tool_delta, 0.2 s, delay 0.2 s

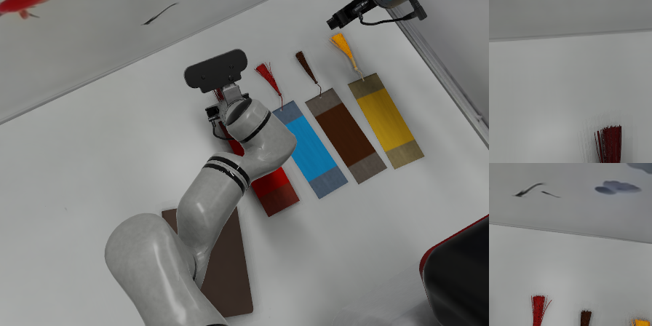R 168 611 441, -24 92 32, 78 -1 62, 29. L -40 766 348, -18 85 50, 93 -3 37, 5. Camera 806, 0 96 28, 100 0 0

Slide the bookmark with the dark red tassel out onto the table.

R500500500500500500501 L488498519502509497495
